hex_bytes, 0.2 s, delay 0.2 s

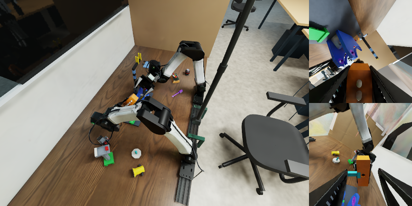R -84 559 521, -41 -6 -91, -71 -60 36, 67. L -171 638 487, 25 27 93, -71 -60 36, 41. Camera 782, 0 79 62, 100 0 0

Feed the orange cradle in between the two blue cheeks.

80C8058947FC81C80E4A1800800800800800800B32
